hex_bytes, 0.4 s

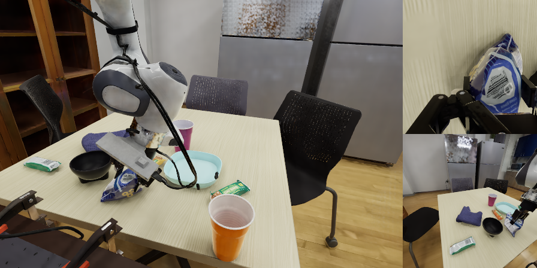R -192 388 485, -40 91 10, -86 -42 29, 61. Camera 436, 2 43 90, 100 -4 0

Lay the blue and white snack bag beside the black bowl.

7F78067FB80680A801BFF
